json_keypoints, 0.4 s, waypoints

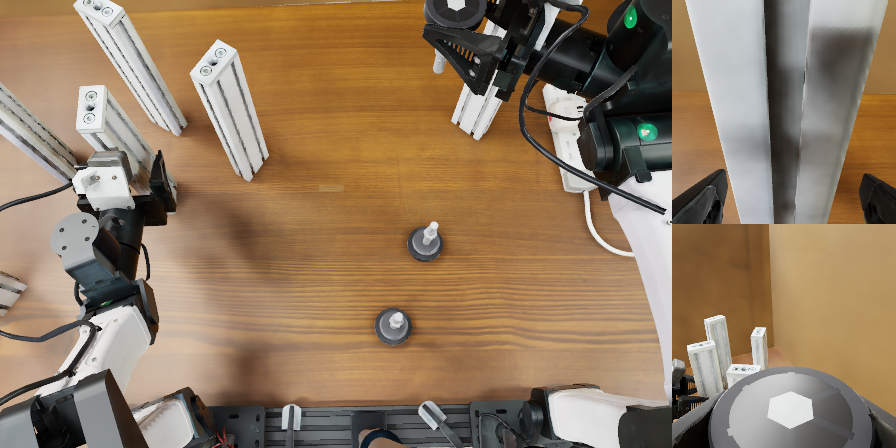R 393 -76 450, 46 89 -1, 89 -46 -2, 57. L 370 325 177, 98 1 -20, 1 -100 0, 72. Camera 28 32 911, 31 1 -95, -2 -100 -2
{"right": {"points": [337.9, -182.1, 451.8, 359.5, -58.0, 450.8, 427.5, -93.6, 449.5]}, "left": {"points": [252.2, 323.7, 201.4, 370.5, 279.4, 177.5, 369.2, 371.4, 177.4]}}

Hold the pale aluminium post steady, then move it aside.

{"right": {"points": [337.7, -182.0, 451.1, 365.3, -61.0, 450.5, 421.9, -90.8, 449.5]}, "left": {"points": [251.9, 324.6, 198.3, 371.8, 284.0, 176.5, 367.6, 375.6, 175.9]}}
